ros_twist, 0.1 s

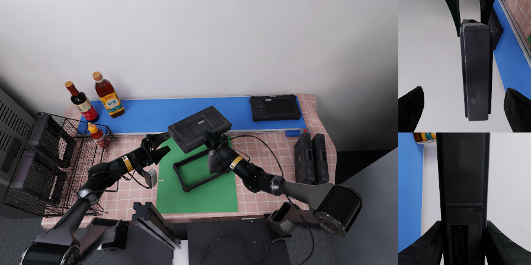R 272 -53 237, 78 62 -6, 14 -8 99, 35. L 242 88 269, 55 -82 -15, -7 13 -99, 74. Camera -140 -20 965, 51 -1 -86, -5 -100 -2

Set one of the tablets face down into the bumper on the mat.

right_twist: {linear: {x: 0.000, y: 0.000, z: 0.000}, angular: {x: 0.03, y: -0.03, z: 0.00}}
right_gripper: {position: 0.000}
left_twist: {linear: {x: 0.000, y: 0.000, z: 0.000}, angular: {x: 0.00, y: 0.00, z: 0.00}}
left_gripper: {position: 0.075}
